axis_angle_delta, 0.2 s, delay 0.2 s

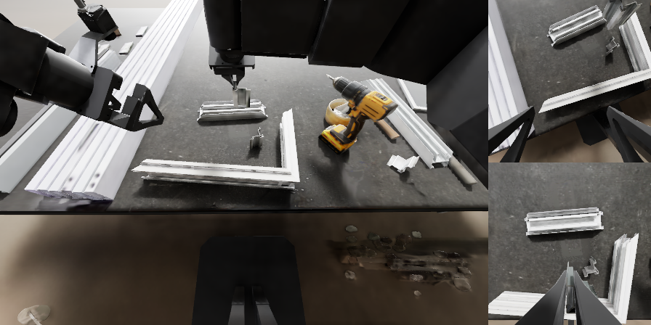R 629 46 220, 33 -1 -95, -1 -100 1, 9. L 446 225 277, 44 -18 -88, -38 -93 0, 99. Base. Camera 218 23 481, 50 0 -87, -1 -100 0

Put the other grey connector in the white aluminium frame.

right position: 0.3 4.2 -9.2; rotation: 0.15 0.09 0.99 5.6; gripper: 0.0
left position: 0.0 0.0 0.0; rotation: -0.81 0.04 -0.58 0.1
